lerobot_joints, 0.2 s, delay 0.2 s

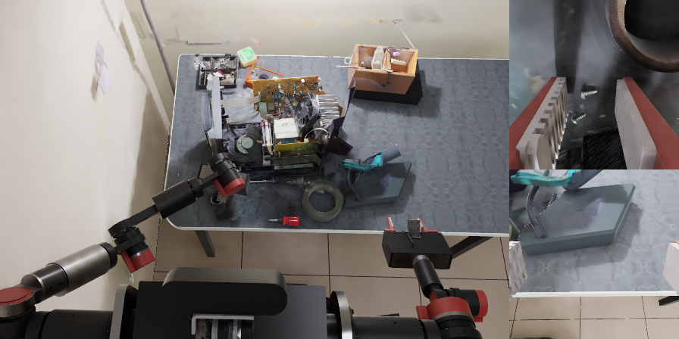R joints 66 -70 -70 -135 27 64 1, 308 -415 201, 76 -2 -65, -1 -100 2, 70. L joints -123 -112 146 -46 -12 78 136, 458 63 19, 10 -2 -99, 21 98 1, 23. Camera -39 -47 1383, 38 2 -92, 2 -100 -1
{"right_j1.pos": 65.8, "right_j2.pos": -69.6, "right_j3.pos": -69.8, "right_j4.pos": -134.8, "right_j5.pos": 26.5, "right_j6.pos": 64.4, "right_j7.pos": 1.2, "right_grip.pos": 100, "left_j1.pos": -123.0, "left_j2.pos": -112.2, "left_j3.pos": 146.3, "left_j4.pos": -46.1, "left_j5.pos": -12.0, "left_j6.pos": 78.5, "left_j7.pos": 135.7, "left_grip.pos": 33}

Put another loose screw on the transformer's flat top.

{"right_j1.pos": 65.8, "right_j2.pos": -69.6, "right_j3.pos": -69.8, "right_j4.pos": -134.8, "right_j5.pos": 26.5, "right_j6.pos": 64.4, "right_j7.pos": 1.2, "right_grip.pos": 100, "left_j1.pos": -123.1, "left_j2.pos": -113.3, "left_j3.pos": 144.7, "left_j4.pos": -44.1, "left_j5.pos": -10.8, "left_j6.pos": 77.4, "left_j7.pos": 136.7, "left_grip.pos": 34}
